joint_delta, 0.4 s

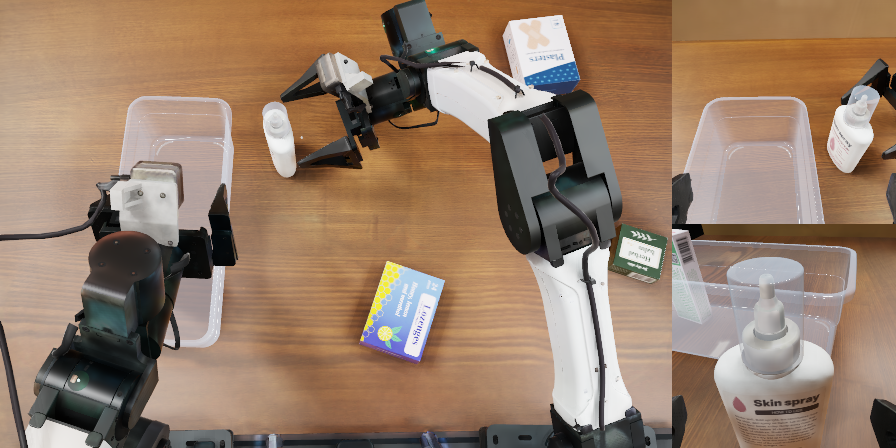R joints 21 142 101 -28 -75 -68, 410 69 77, -24 94 -23, 97 23 -5, 94. L joints -19 36 22 -10 -12 -7, 274 196 199, 91 -8 -41, -8 -100 2, 95. Camera 6 38 904, 31 -2 -95, -2 -100 1

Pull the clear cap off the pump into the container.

R472487564347485372501 L278724461743205360483
